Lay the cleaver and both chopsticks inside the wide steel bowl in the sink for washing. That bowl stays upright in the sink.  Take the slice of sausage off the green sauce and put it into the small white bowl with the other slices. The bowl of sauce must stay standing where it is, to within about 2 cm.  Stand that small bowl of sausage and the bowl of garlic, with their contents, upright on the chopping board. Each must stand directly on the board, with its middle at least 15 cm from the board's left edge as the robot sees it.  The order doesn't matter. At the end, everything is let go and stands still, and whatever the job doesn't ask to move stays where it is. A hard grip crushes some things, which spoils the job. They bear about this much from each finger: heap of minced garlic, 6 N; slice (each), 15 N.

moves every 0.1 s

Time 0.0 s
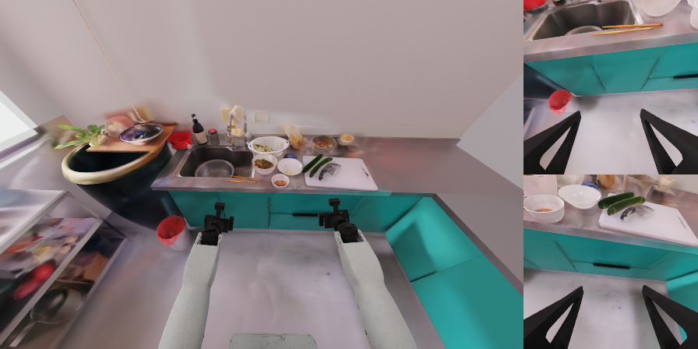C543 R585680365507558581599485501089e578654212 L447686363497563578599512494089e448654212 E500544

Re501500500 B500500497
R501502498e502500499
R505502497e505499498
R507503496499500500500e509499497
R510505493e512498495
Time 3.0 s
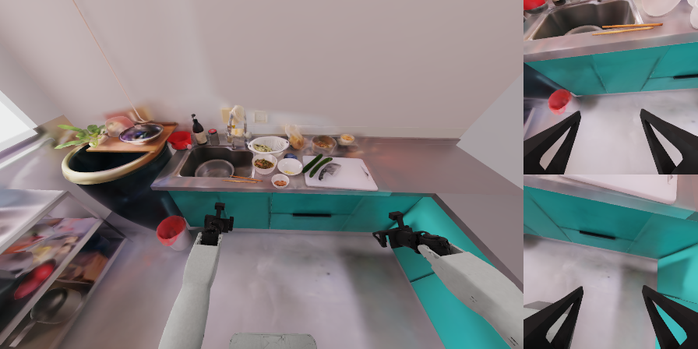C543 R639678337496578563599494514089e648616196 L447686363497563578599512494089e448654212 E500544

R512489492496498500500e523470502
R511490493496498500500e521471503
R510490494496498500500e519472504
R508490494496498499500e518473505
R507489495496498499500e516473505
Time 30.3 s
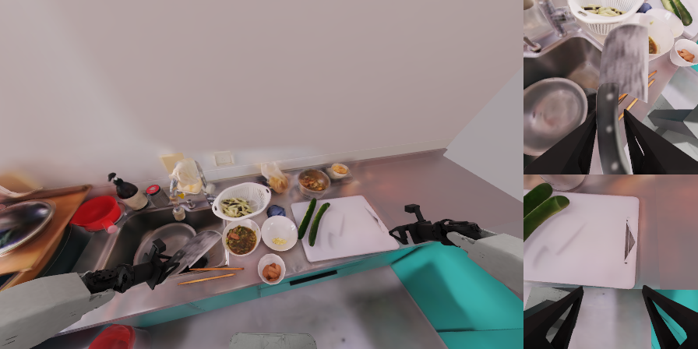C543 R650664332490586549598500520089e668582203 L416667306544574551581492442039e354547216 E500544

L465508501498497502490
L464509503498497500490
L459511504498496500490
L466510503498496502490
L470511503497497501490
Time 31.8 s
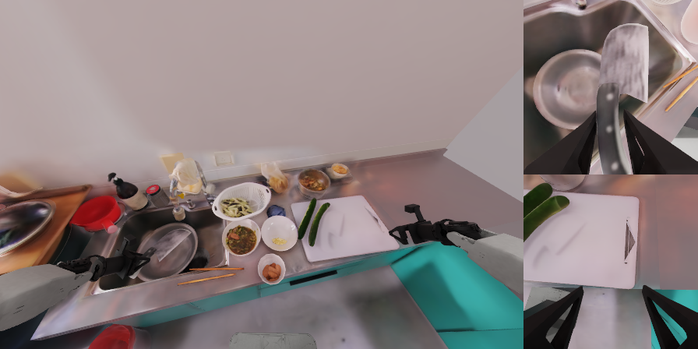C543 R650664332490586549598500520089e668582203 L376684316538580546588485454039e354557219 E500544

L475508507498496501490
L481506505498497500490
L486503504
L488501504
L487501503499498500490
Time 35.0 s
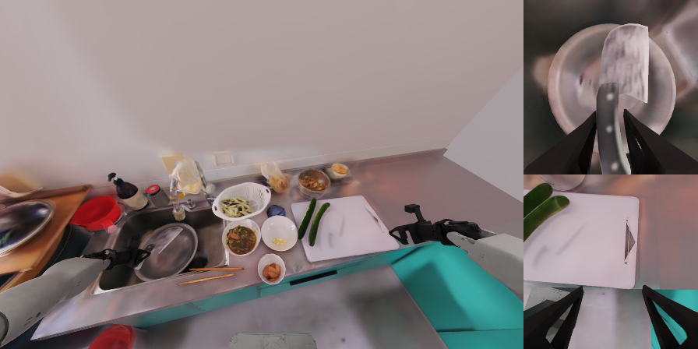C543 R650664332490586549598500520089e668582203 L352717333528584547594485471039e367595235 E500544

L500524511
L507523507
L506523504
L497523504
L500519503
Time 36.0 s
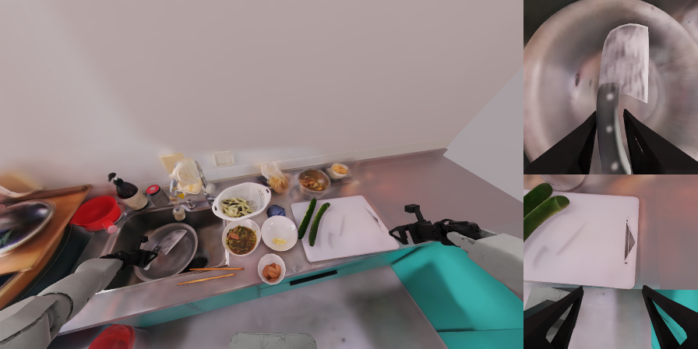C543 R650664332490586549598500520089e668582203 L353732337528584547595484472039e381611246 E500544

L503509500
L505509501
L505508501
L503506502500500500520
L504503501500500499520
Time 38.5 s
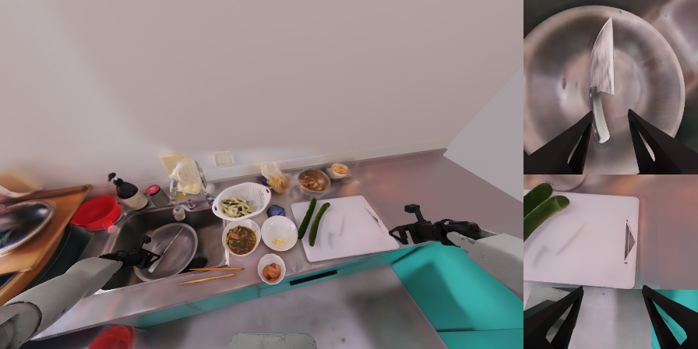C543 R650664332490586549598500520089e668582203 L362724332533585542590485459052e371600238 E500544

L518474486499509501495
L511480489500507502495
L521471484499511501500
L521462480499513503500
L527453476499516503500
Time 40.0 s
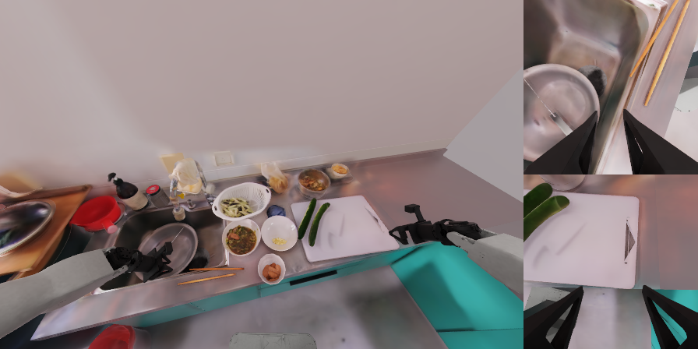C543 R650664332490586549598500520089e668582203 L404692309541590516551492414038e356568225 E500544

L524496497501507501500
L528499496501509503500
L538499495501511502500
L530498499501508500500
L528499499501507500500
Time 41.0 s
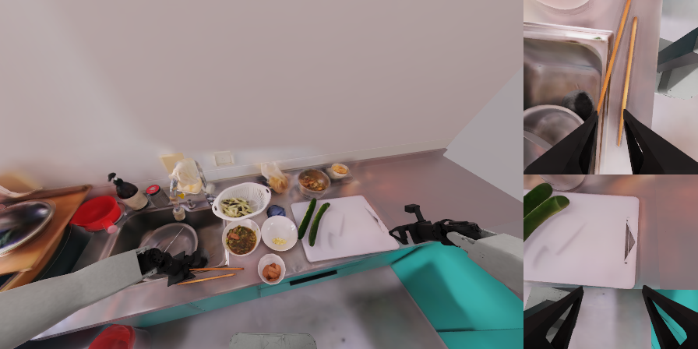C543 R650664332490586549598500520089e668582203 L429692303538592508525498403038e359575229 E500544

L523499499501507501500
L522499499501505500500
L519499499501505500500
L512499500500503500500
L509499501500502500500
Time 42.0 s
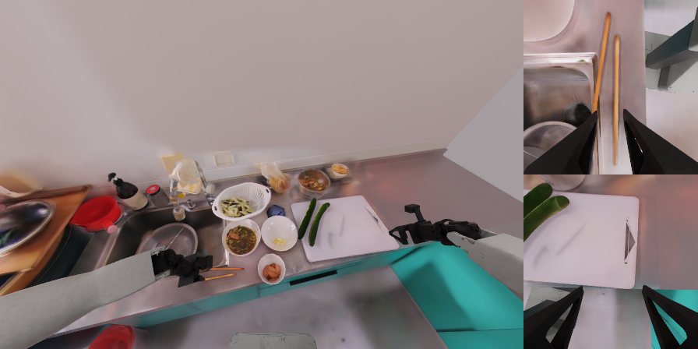C543 R650664332490586549598500520089e668582203 L440693301537593505514499401038e360580232 E500544

L506498501
L503498502
L501499502
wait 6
L500502498
L501505497
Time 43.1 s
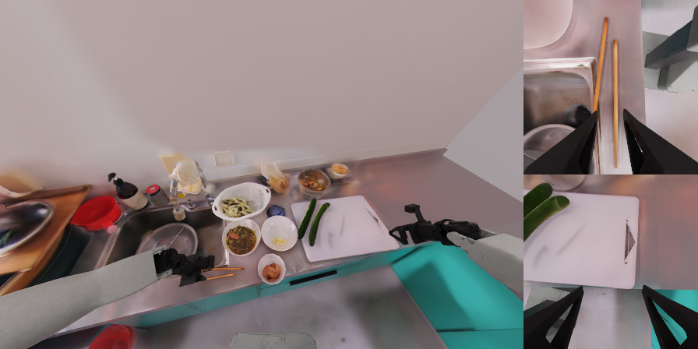C543 R650664332490586549598500520089e668582203 L442692301537593504513499401038e361581232 E500544

L501505497
L501505497
L500506496
L499505496
L501506495500499500500
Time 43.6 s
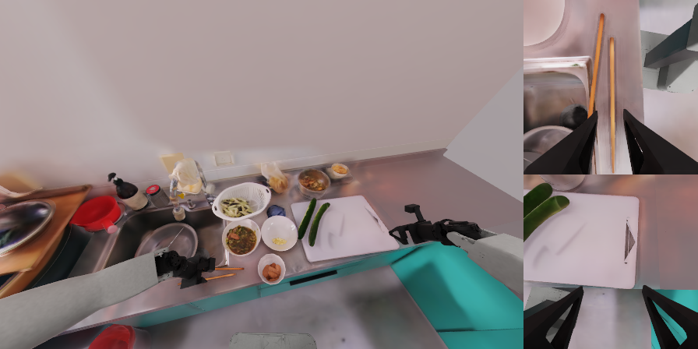C543 R650664332490586549598500520089e668582203 L442694300537593504513499401038e361581232 E500544

L501507496
L501505496
L500506497
L500507499
L500508500
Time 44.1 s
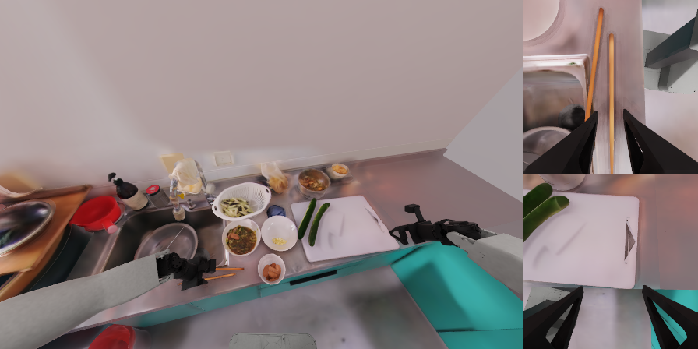C543 R650664332490586549598500520089e668582203 L442697299537593504513499401038e361583232 E500544

L501508498
L500508498
L500508499
L499508499
L500508499
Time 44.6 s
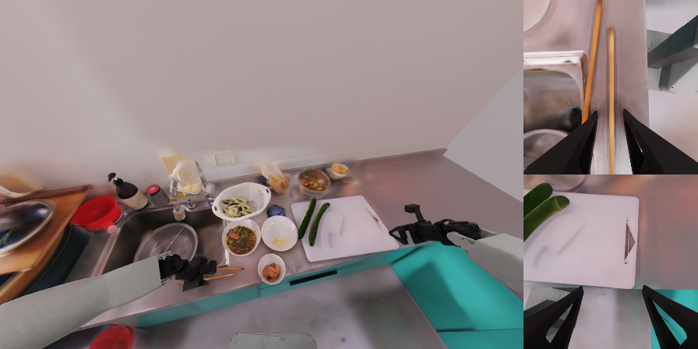C543 R650664332490586549598500520089e668582203 L442700299537593504513499401038e362585233 E500544

L500508499
L500500500
hold
hold
hold
L500502499500500500462
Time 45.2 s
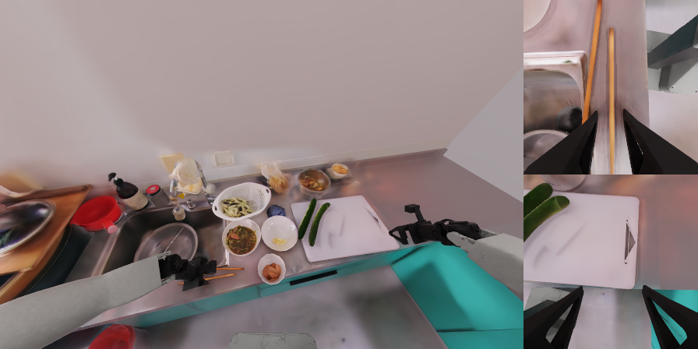C543 R650664332490586549598500520089e668582203 L442700300537593505513500401030e362585233 E500544

L500501500500500500462
L500501498499500500478
L500501497499500500494
L500501498499500500494
L500501498499500500494
L500494498
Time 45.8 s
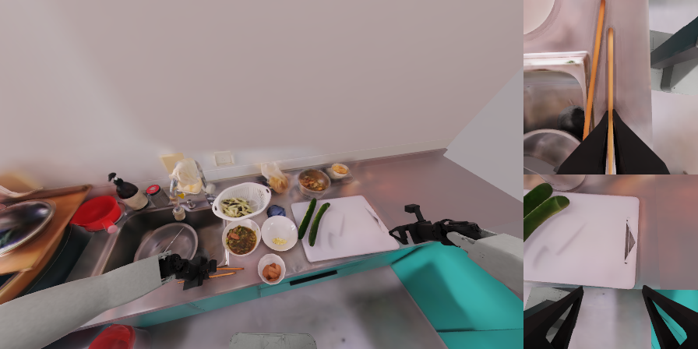C543 R650664332490586549598500520089e668582203 L442700300537593505513500401006e362584233 E500544

L500487498
L492478504
L484472512
L484479514
L491489512503499500494
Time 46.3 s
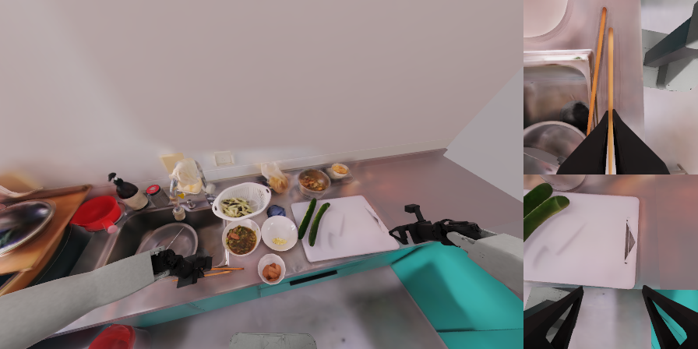C543 R650664332490586549598500520089e668582203 L439692301536593503514498401006e360579232 E500544

L499496505
L502498502
L501498503
L501497504
L501498503
L500498502
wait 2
L489500502500498500494
L479500503500496500494
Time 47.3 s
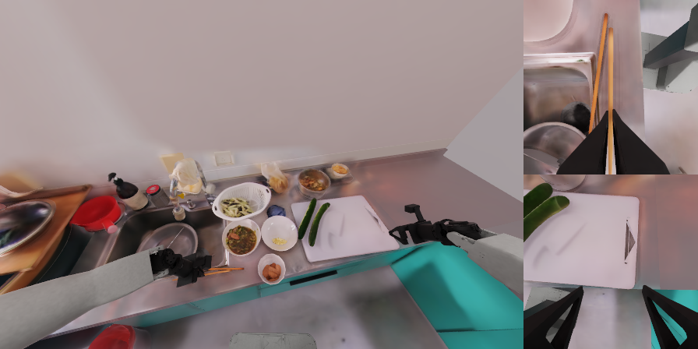C543 R650664332490586549598500520089e668582203 L439692301538592503513498401006e360579232 E500544

L467499505501493501495
L456500506501491502495
L458500504500492502495
L460501504500492502495
L461500505500492501495
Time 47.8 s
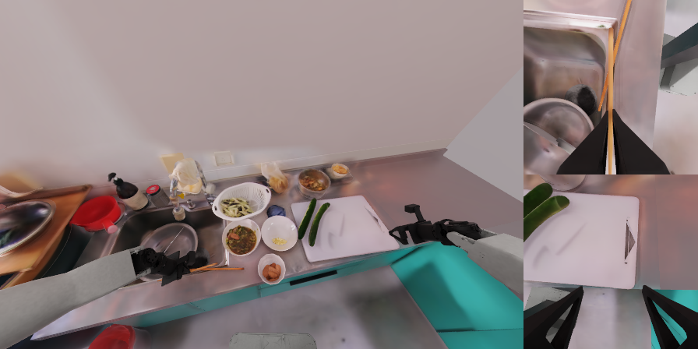C543 R650664332490586549598500520089e668582203 L423692304537592509526499403006e358573228 E500544

L459500505500492501495
L471500503500495501495
L472500503500495501495
L468500504500493501495
L460500505500492501495
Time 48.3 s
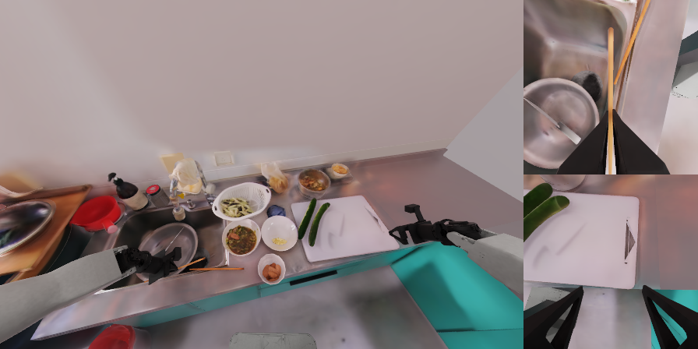C543 R650664332490586549598500520089e668582203 L409692306536592513537498407006e357569226 E500544

L471499503500495501495
L471499503500494502495
L468500505500493501495
L461501506500491500495
L473501504500494501495
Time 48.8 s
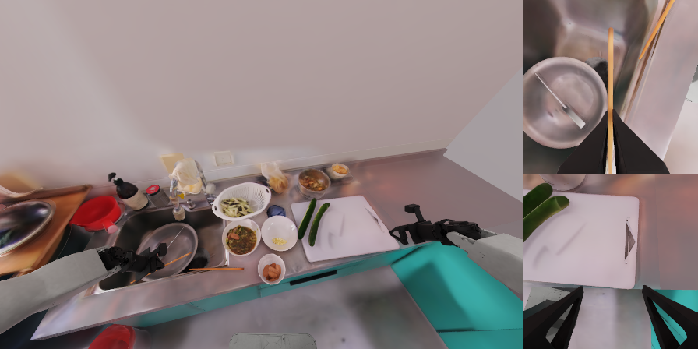C543 R650664332490586549598500520089e668582203 L392692310533593518549499413006e356566224 E500544

L474502507500493501495
L471504512500491501495
L464506515500489501495
L473510522500488501495
L482514529500486500495
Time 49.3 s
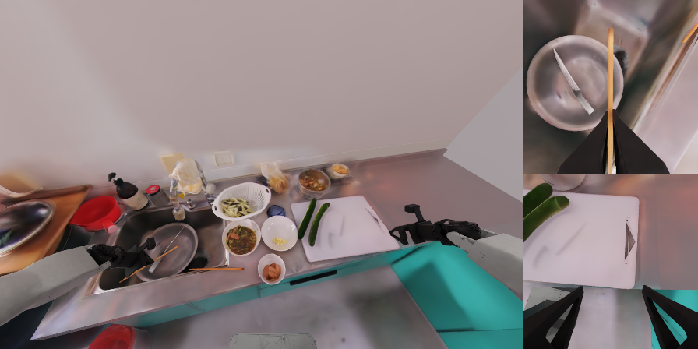C543 R650664332490586549598500520089e668582203 L377695317528593523564500423006e357569226 E500544

L492514528500489500495
L500517528500490500495
L502521528500489500495
L503524531501488500495
L505529526500489499495
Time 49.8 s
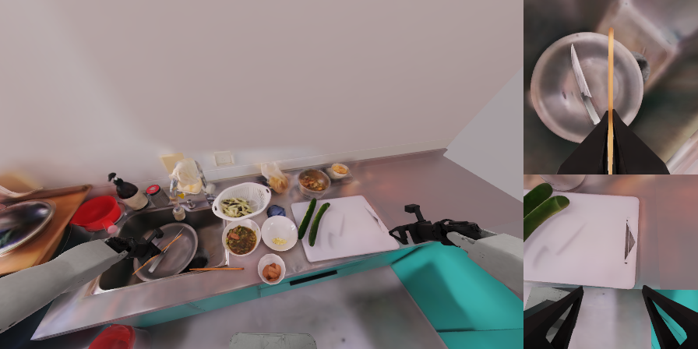C543 R650664332490586549598500520089e668582203 L377705330523593528578500438006e362582234 E500544

L504532522500489499495
L502534520500489500495
L501535515500491500495
L501537512500491500495
L501538509499491500495
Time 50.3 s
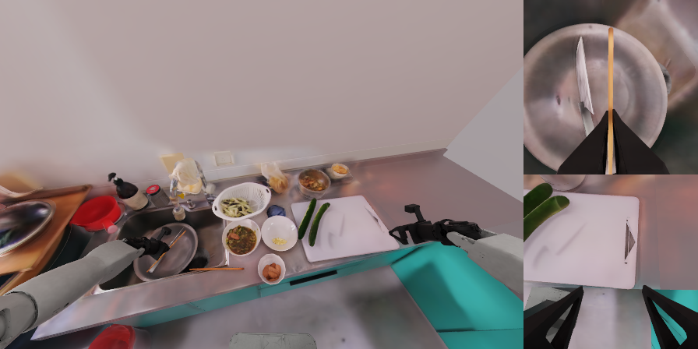C543 R650664332490586549598500520089e668582203 L376721339517593533588500453006e370596241 E500544

L502525504499495500495
L503521504500496500495
L499520505500495500495
L494521505500494500495
L499519503500496500495
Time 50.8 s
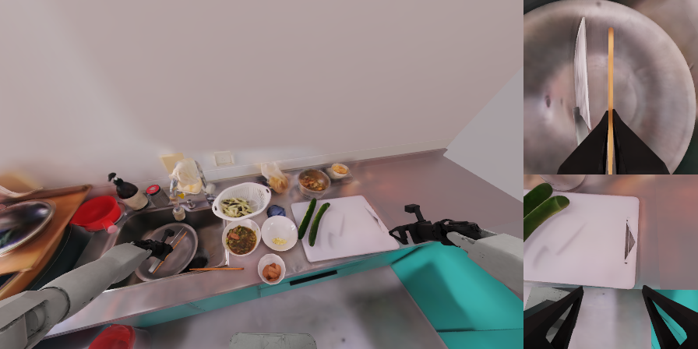C543 R650664332490586549598500520089e668582203 L376732342514593534592501461006e376605245 E500544

L503516503500497500495
L503511502
L500508502500498500495
L498507502
L497507502500498500495
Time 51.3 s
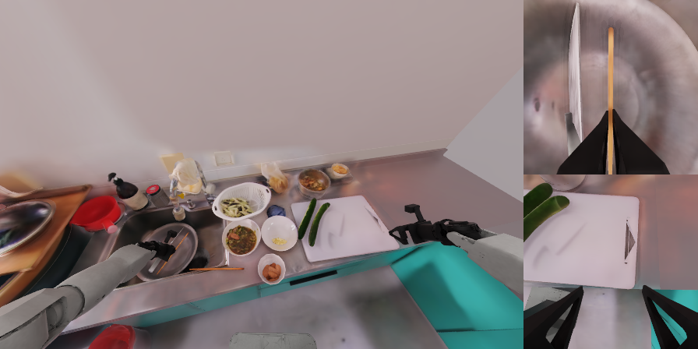C543 R650664332490586549598500520089e668582203 L376737342513593534593500464006e380609247 E500544

L499507502
L501508502500498500495
L501507502
L501504502500499500525
L501501502500499500525
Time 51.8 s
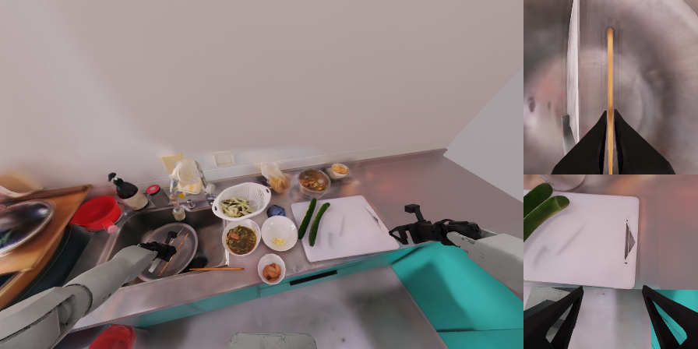C543 R650664332490586549598500520089e668582203 L376740343512593534594500466019e383612248 E500544

L501500501500500500518
hold
hold
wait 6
L502490494500503500500
L504480487501507500500
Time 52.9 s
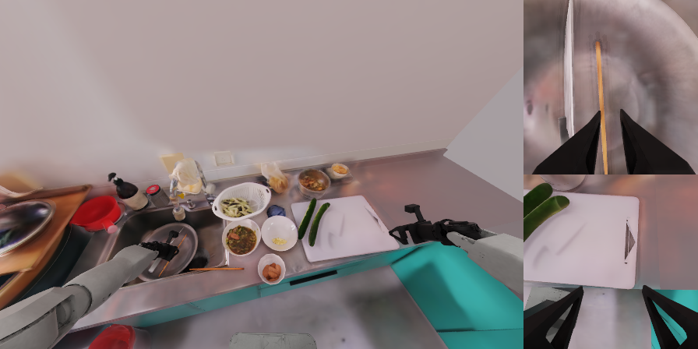C543 R650664332490586549598500520089e668582203 L380737343514593535593500463029e381610247 E500544

L504469479502511500500
L494474478501508501500
L493471475501509502500
L497479481501508501500
L506472478501511499500
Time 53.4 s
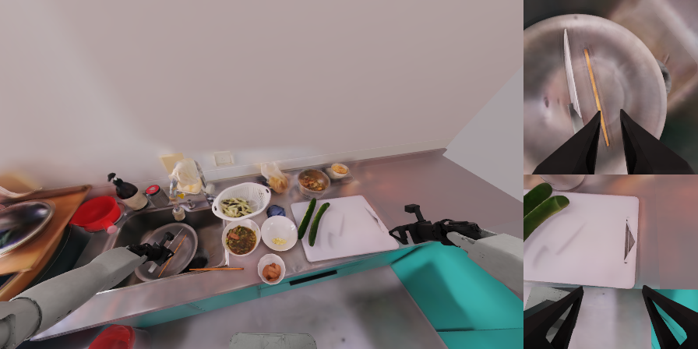C543 R650664332490586549598500520089e668582203 L380724335519592535586502448029e369596239 E500544

L502479482501508501500
L505470477501510500500
L499477482501507501500
L501469477501511501496
L500478482501508501500
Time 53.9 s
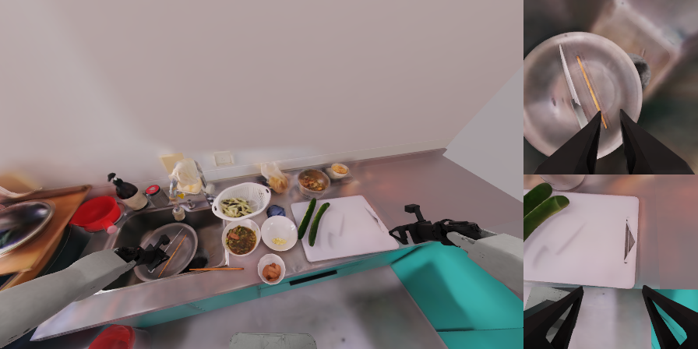C543 R650664332490586549598500520089e668582203 L383711326525591534576503435026e362584232 E500544

L508469476501511499500
L513463472502515500500
L524458468502520499500
L523467477502517499500
L526478484502514499500
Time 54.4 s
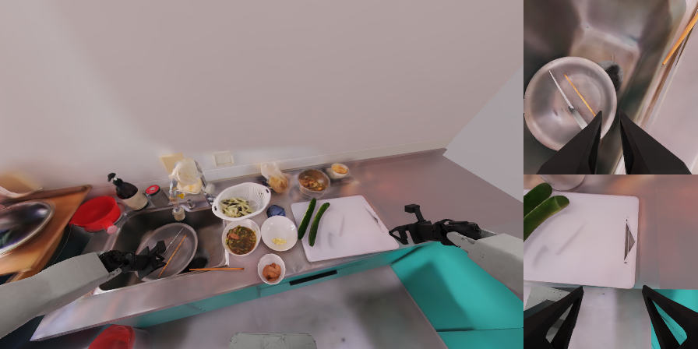C543 R650664332490586549598500520089e668582203 L392695315535589529556505417025e357569225 E500544

L529484487502513499500
L537489490501512498500
L537493495501512499500
L537495498502512499500
L527496499501508499500
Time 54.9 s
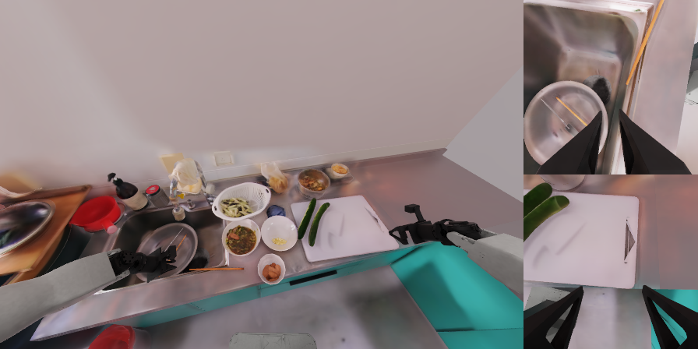C543 R650664332490586549598500520089e668582203 L408691311542588523538507408025e356568225 E500544

L530499499500507498500
L534500500501509499500
L539501500501510499500
L533500500501507498500
L531500501501507498500
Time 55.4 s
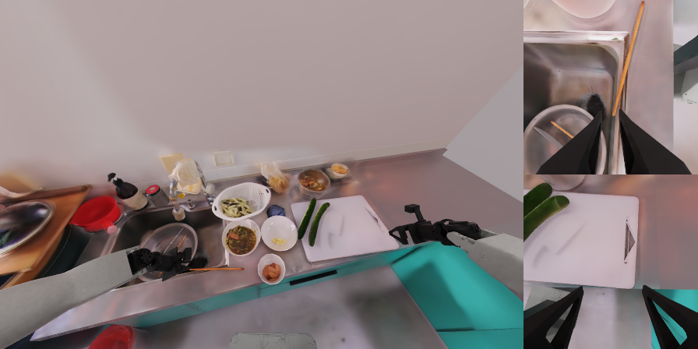C543 R650664332490586549598500520089e668582203 L424691310547587518525507403025e358574228 E500544

L533500500501509498500
L538500501501510498500
L532500501500507498500
L531501499500507499500
L527501499501508499500
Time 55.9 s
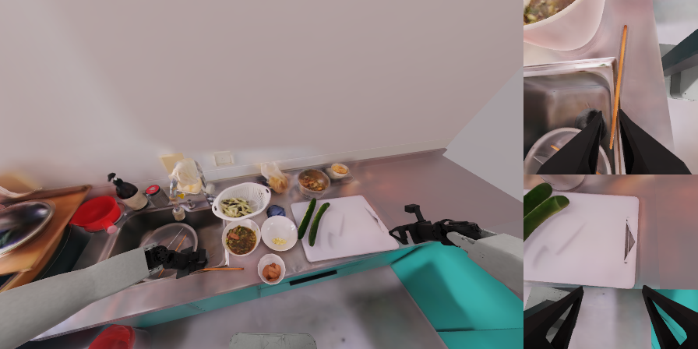C543 R650664332490586549598500520089e668582203 L438692310550586512511508401025e360580232 E500544

L526500500501507499500
L523499501500505499500
L521499500500505499500
L513499500500503499500
L509500499500502499500
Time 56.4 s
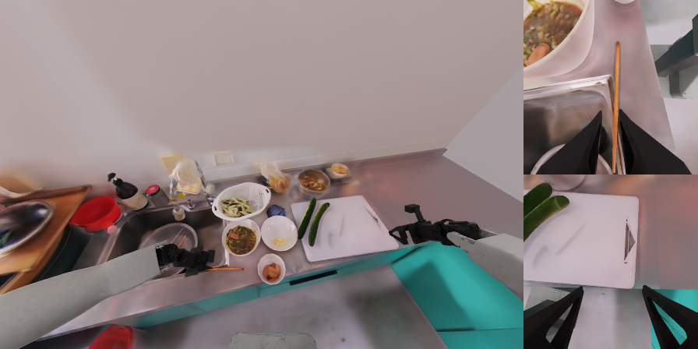C543 R650664332490586549598500520089e668582203 L447692310552585509504509400025e362584235 E500544

L508500499500502500500
L509500499500503500500
L511500499
L511499500500502499500
L510500499500503499500
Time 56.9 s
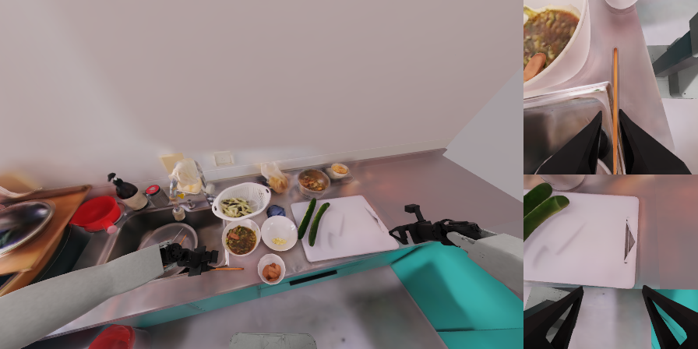C543 R650664332490586549598500520089e668582203 L450692310553585508501509400025e363585236 E500544

L507500499
L504500499
L501499499
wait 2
L503502499
L505504499
L505504499
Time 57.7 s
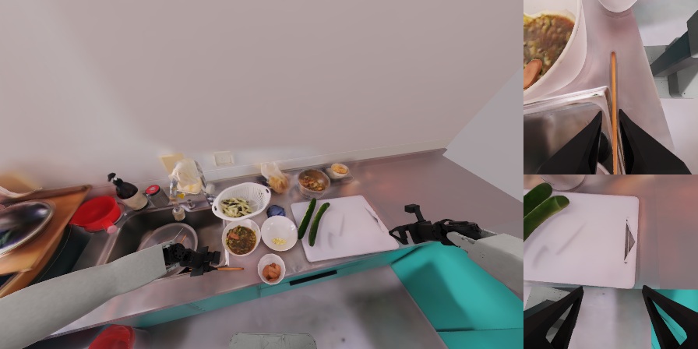C543 R650664332490586549598500520089e668582203 L453692309553584506498508400025e364587237 E500544

L506504499
L505505498
L504505499
L504505499
L504506499
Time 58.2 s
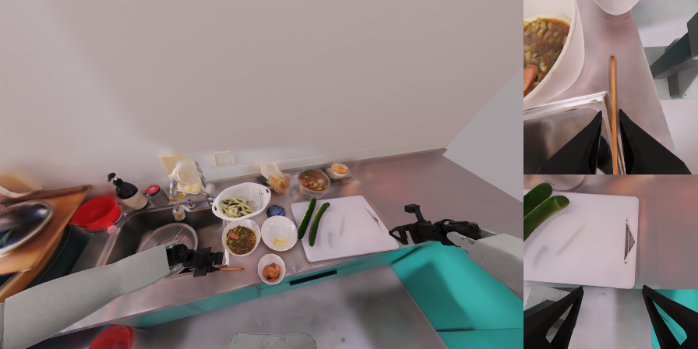C543 R650664332490586549598500520089e668582203 L455694309554584506498509400025e365589238 E500544

L504506498
L504506498
L505507498
L504506499
L502507498
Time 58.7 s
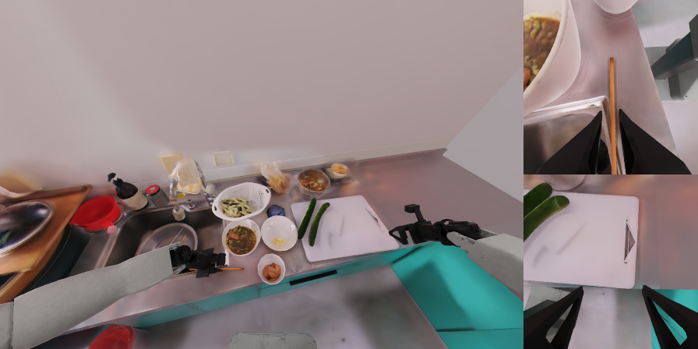C543 R650664332490586549598500520089e668582203 L457696309554584506498509400025e366591238 E500544

L500508498
L499508499
L500509498
L501509499
L501508499
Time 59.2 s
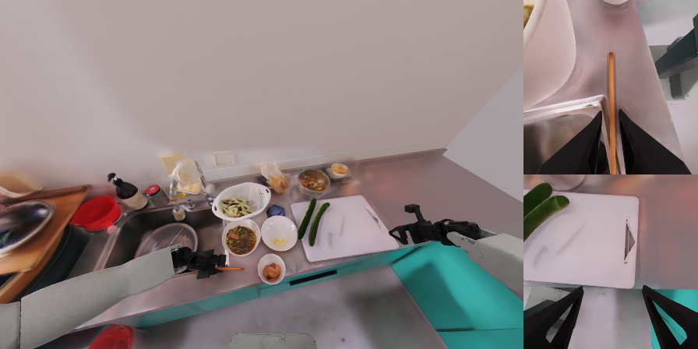C543 R650664332490586549598500520089e668582203 L457699309553584506498508400025e367592239 E500544

L501508499
L501509499
L500500500
L500500500500500500500
hold
